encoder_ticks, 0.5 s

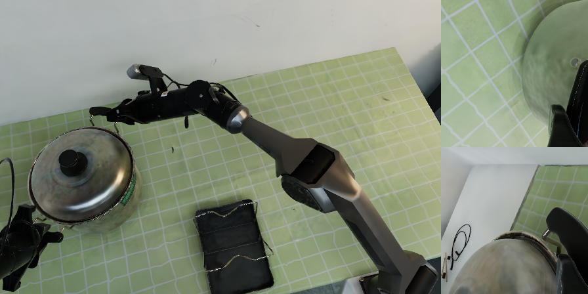R joints 36 144 -130 64 38 -18, 484 177 163, 29 87 -40, 40 -49 -77, 21. L joints 29 64 -41 -27 51 -22, 250 343 166, 47 -13 -87, 78 -41 48, 25. Camera 22 52 831, 44 -11 -89, -24 -97 0
2452,3686,565,2773,2478,1847,21,2373,2778,1579,1743,2624,1793,25

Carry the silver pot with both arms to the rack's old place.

2453,3679,549,2764,2479,1853,0,2377,2762,1559,1746,2639,1795,0
